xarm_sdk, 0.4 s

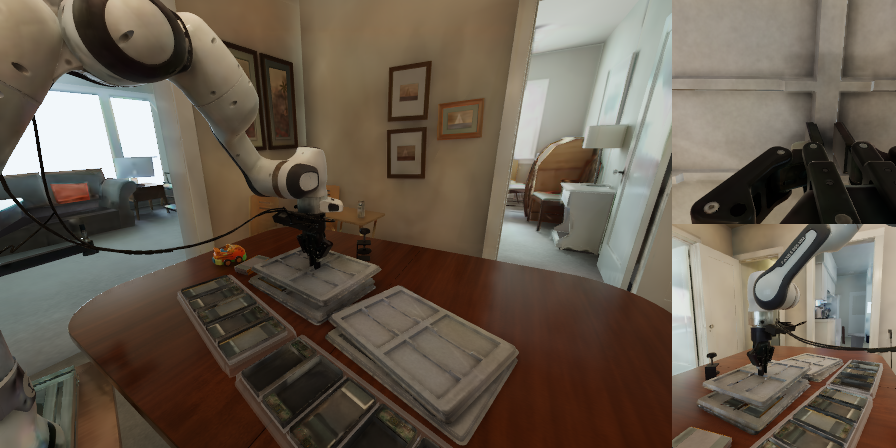R 639 124 81, 0 1 -100, -13 99 1, 16. Camera 181 -494 438, 64 72 -29, 74 -67 -2
arm.set_servo_cartesian([639.3, 124.4, 80.7, 179.7, 0.0, -172.3])
arm.set_gripper_position(152)

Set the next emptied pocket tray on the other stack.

arm.set_servo_cartesian([643.8, -18.0, 90.4, 179.8, -0.7, -178.3])
arm.set_gripper_position(3)
